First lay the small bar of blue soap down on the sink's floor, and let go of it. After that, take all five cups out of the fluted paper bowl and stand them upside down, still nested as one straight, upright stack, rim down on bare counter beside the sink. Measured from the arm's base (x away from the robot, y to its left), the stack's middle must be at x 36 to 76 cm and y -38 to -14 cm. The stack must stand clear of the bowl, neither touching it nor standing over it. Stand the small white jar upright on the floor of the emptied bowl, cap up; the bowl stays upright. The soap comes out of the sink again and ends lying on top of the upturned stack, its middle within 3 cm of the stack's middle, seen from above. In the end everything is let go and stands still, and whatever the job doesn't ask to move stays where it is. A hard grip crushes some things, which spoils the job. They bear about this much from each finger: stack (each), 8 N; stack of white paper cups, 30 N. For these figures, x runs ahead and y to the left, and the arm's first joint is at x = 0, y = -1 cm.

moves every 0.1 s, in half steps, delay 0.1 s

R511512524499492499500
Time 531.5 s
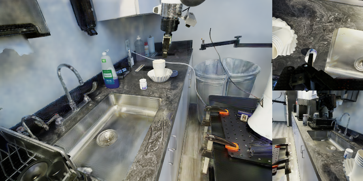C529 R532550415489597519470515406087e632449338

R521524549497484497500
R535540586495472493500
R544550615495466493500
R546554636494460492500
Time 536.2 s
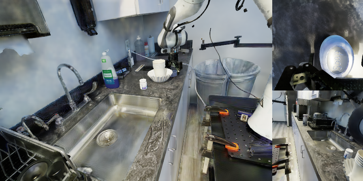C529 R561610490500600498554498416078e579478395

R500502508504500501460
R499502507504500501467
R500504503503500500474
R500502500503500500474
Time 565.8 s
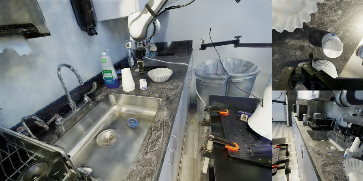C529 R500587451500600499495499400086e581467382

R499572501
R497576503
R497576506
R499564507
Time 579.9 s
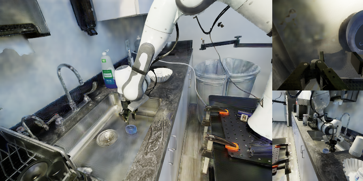C529 R474644407499600500432499427042e550495376

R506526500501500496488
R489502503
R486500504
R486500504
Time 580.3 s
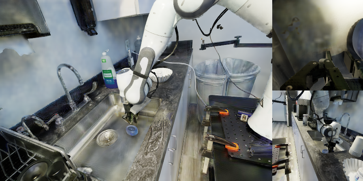C529 R477648406501600499432500427030e549497376

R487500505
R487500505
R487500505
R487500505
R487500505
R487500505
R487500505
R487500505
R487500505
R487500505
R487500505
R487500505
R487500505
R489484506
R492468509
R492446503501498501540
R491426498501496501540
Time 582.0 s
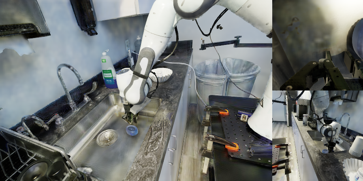C529 R477648406501600500432500427031e549497376

R492412479501494501540
R495404461500490500540
R501414439499488499534
R503426425498486496524
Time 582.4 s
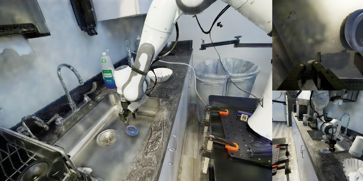C529 R473641405498600501433500426067e549494374

R508452426498486496515
R511476431498486496505
R513500450498490496500
R512516465500492497500
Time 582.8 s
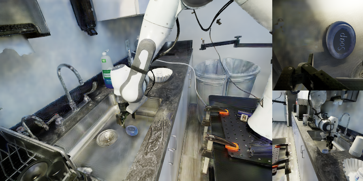C529 R472638395499600500438500422087e549490370

R508526483
R503536494
R497532500
R492526503
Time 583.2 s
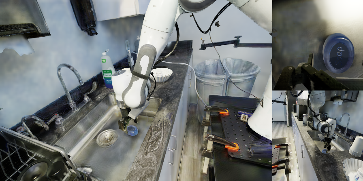C529 R474644391501600499439500421087e548493369

R487512505
R485502508
R485492508
R485484508
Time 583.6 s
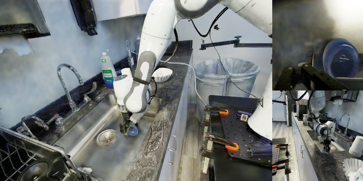C529 R475650391501600499439500421087e546497370

R488482508503498503460
R488480508503498503460
R489480506503498503460
R490484505503496503460
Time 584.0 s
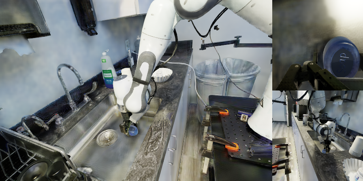C529 R474649392501600499439500421068e546497370

R494482497501496501467
R495486493501496501474
R496486496501496501474
R496486496501496501474
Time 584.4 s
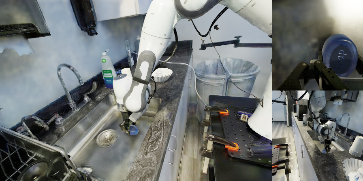C529 R474649392501600500439500421056e546496369

R497486497
R497486497
R497486497
R499486499
R499486501
R500486503
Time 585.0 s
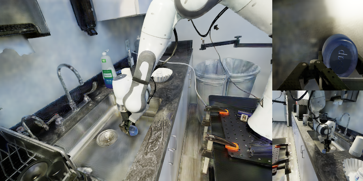C529 R473649391500600500440500420056e546496369

R502486504
R503488503
R504490501
R506494500
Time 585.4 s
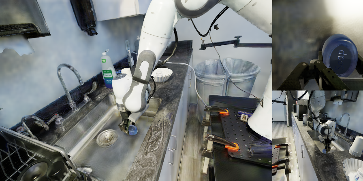C529 R473647392500600500440500420056e546496369

R506496500
R503498500
R503500500
hold
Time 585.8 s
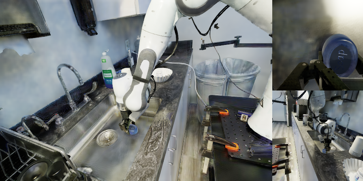C529 R473647392500600501440500420056e546495369

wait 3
R499478501
R499456501
R502418504
R509390505
R513362515
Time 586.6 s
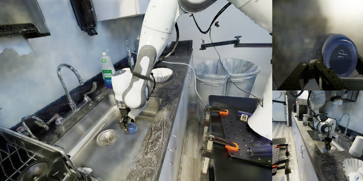C529 R472641393499600501440500420056e548491368

R520346523
R520340540
R522340550
R520346564
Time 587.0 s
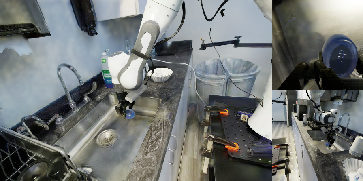C529 R473616400500600503440502420056e558477367

R516354571493500499490
R511362577493500499490
R501368582492502500490
R492372587492502500490
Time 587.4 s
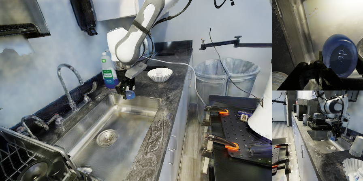C529 R477597413501600504441503420056e567469368

R485376591492500500490
R480384600492500503490
R475388605492500503490
R472400615492500503490
